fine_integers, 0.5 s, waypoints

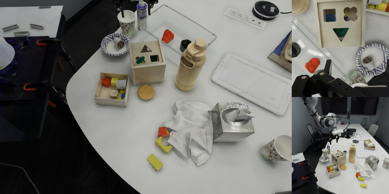R 532 89 285, 3 -2 -100, -100 -5 -2, 88. Camera 538 -476 745, 2 45 -89, 100 -5 0
53181,8861,28491,-22761,21590,-489,8820

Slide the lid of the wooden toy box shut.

52825,9597,28420,-22949,21420,225,8820
